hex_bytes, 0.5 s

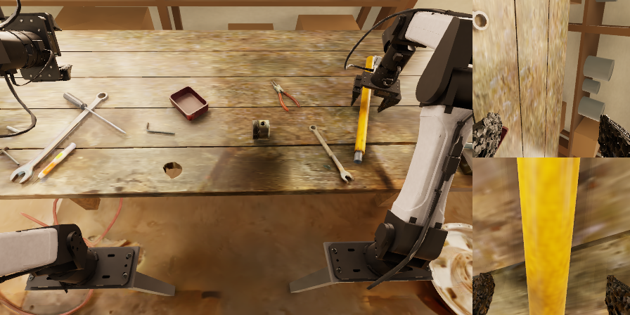R 410 542 536, -2 100 -3, 94 0 -35, 80. L -365 310 462, -8 54 84, -3 -84 54, 69. Camera 561, 1 85 53, 100 -1 0

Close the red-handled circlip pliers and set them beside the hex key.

7515645D18229075B0256800800800800800800417
